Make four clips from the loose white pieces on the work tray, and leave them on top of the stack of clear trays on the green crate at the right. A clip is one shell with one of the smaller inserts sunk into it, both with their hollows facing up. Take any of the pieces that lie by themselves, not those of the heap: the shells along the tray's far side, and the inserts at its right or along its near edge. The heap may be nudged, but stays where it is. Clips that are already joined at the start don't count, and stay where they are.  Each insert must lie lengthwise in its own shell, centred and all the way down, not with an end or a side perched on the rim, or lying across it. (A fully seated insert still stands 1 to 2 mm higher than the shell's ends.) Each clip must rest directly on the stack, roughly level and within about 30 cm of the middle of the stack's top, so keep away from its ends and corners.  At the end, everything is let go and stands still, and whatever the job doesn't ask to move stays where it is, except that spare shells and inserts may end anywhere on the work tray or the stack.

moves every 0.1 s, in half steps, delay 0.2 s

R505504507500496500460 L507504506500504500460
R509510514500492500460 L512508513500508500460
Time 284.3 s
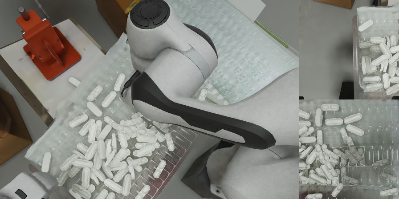C572 R500685323502600496563502578079e588596253 L432681242499600501563500578079e523596171

R531532549500474500472 L540526541502524502470
R547550579502456500493 L562540564504536503492
R564570612502444502508 L588558588504548503509
R569574619502436502500 L592562595504554503500
R572578623502434502500 L596564600504556503500
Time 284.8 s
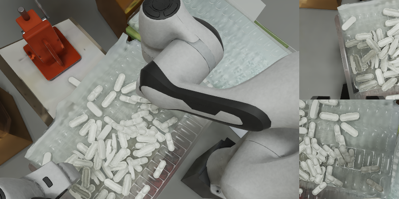C572 R508692334503600497542501591031e584594259 L442687252498600502578500562032e521595170

R570576623502434502500 L596564600504556503500
R568576623500434502500 L594564599505556503500
R570576623500434502500 L595564602506556501500
R560570613500440502500 L598562600506556499500
R541548578500458502500e426514570 L555536561502532498500
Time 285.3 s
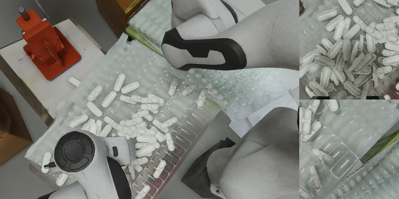C572 R527712364502600499482501598031e569591280 L467704277497600507599502514032e509591181

R538544571500462502500 L553536560502532500500
R531534556502468502500 L528518534502524502500
R542550570502466502500 L566542565504532499500
R524536544500476502500 L535526540502524498500
R532550562498470502500 L560540564502532498500
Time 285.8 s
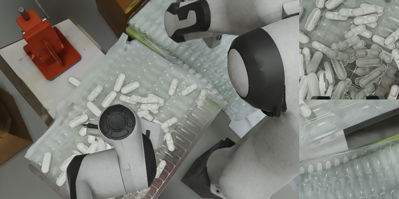C572 R539724383501600500446501584031e552595299 L484714293499600510598503480032e500591200

R524548552500468502500 L577548582504548501500
R529558549500478502500 L606566608506556499500
R510538520500490500500 L600570607505556497500
R495514505 L587562602504556499500
L583556591502550498500
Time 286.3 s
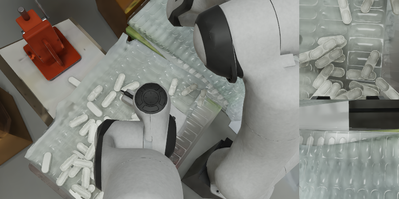C572 R546736395501600499429501570031e543603313 L502725310504599513584503446032e495596220

L581560582503544496500
L548548555500530498500
L527536536500518498500
L510516512500508500500
L505508505
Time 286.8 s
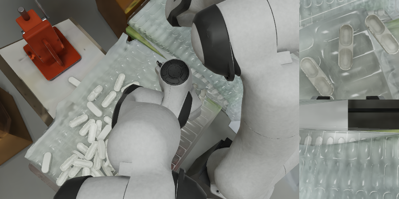C572 R545738396501600499428501569031e542604315 L522741331512599512554504416032e492612245

hold
hold
hold
hold
hold
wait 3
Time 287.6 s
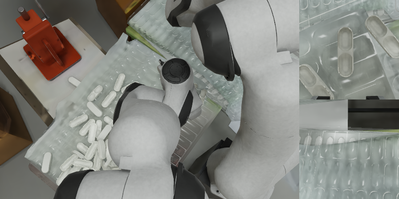C572 R545738396501600500428501569031e542605315 L523742333512599512552504414032e492614248

L505502505
L510504510
L523516519
L532524525
L528532522498498500500
L517532516
L503524507
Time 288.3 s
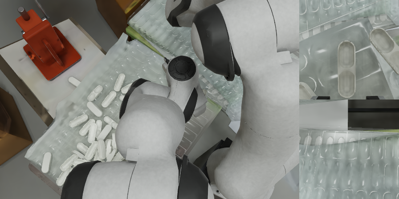C572 R545738396501600500428501569031e542605315 L529746336513598512552504415032e494618251

L501518504
L502508502500500500481
L500504502500500500481
L500500502500500500492
L498502500500500500495
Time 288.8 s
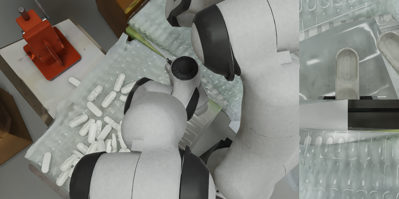C572 R545738396501600500428501569031e542605315 L530751338513599511552503415021e495622255

L500500500500500500495
L500500500500500500495
L500492500500500500505
L500484500
L492460498498500502500
L483440494495502505500
L440442492491504512500
L409458487488504520500
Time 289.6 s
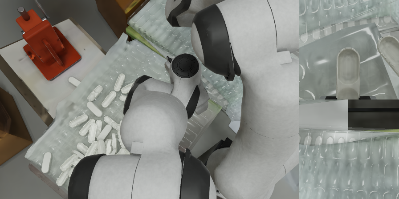C572 R545738396501600500428501569031e542605315 L530748338512599511553503415018e495621254

L374484486482506527500
L366494486481508531500
L368496489481506531500
L372498487484506529500
L400506489487506524500
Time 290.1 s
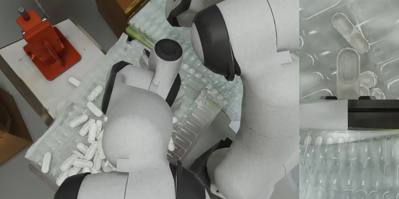C572 R545738396501600500428501569031e542605315 L501739335490599498547503412018e492614247

L424514494490504518500
L464520498494502511500
L484518501497500505500
L498508500
hold
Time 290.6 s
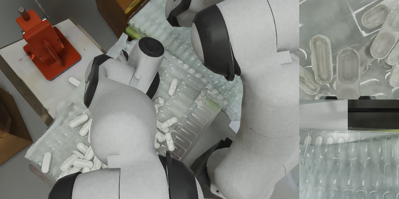C572 R545738396501600500428501569031e542605315 L481742333474596489544502410018e490616249

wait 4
L500500502
L497502505
L490508518
L484514529500500498500
L481518533
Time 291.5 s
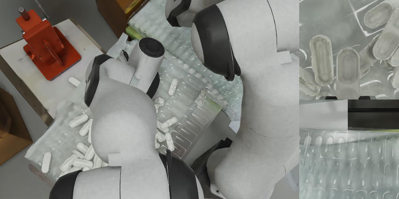C572 R545738396501600500428501569031e542605315 L480743334473596489544502410018e490617250

L482516529499500496500
L490514518
L496514511
L502514502
L504512503
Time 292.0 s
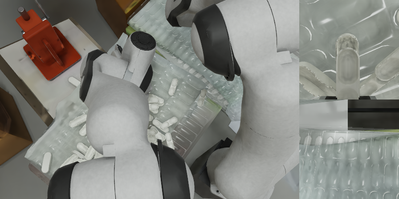C572 R545738396501600500428501569031e542605315 L476747340475596490544502410018e488622254

L504510503502498498500
L503512505503498496500
L502514502507500487500
L500516500511500476500
L496514497512500472500
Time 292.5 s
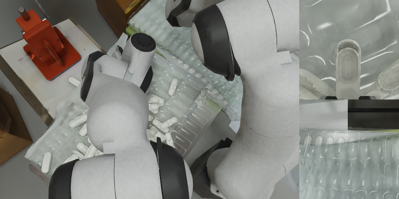C572 R545738396501600500428501569031e542605315 L477750341477597491544502410018e487624255

L498512498512502474500
L508506502508502481500
L510506502504500489500
L506506501504500493500
L505504503504500493500
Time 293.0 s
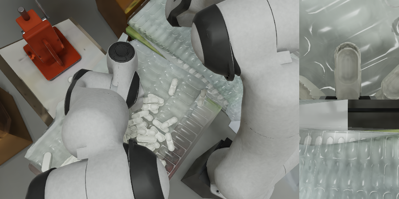C572 R545738396501600499428501569031e542605315 L477752341496600500544502410018e478624254

L502506500504500493500
L502502500
hold
hold
hold
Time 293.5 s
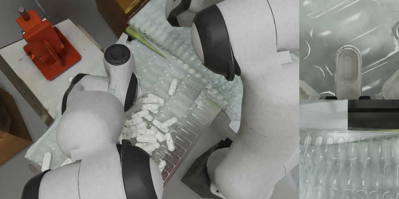C572 R545738396501600499428501569031e542605315 L478753342500600503544502410018e476625253

hold
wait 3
L500500500500500500515
L500498500500500500515
L500496500500500500512
L500494500
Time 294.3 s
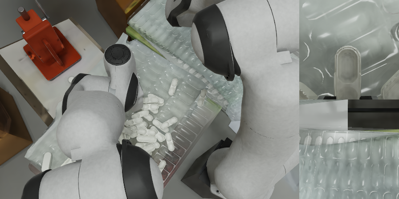C572 R545738396501600499428501569031e542605315 L478753342501600503544502410020e476625253

R496500497 L500476498
R491500494500502500500 L501458496498498500500
R472500476502506500500 L518446473498482500500
R457500460502508500500 L533450452498468498500
R442498443504510499500 L561472413498450498500
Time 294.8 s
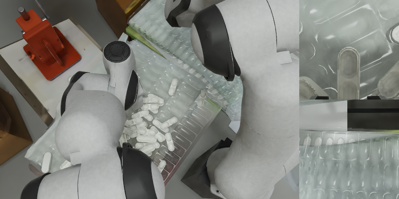C572 R544738395500600499429501570031e542604314 L478747341501600502547501412034e478621250

R439498440502512498500 L573488395498436498500
R437496438503512496500 L580498382500430498500
R437496440503514496500 L580498384501428496500
R439496440505514497500 L578496383501428496500
R439498438504512499500 L578496383501428496500
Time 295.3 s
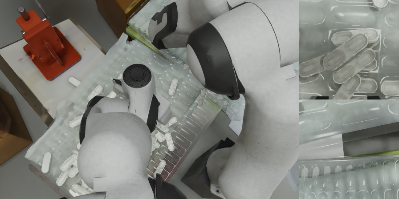C572 R530738383501600500435500576031e539601307 L493742321503600500582498442034e486608240

R439498438502512498500 L576498389503430496500
R437498438502512498500 L574500393503434496500
R437496442503512496500 L556508420502450498500
R439498440505512497500 L543514440502462498500
R439498440502512498500 L520514474502478500500
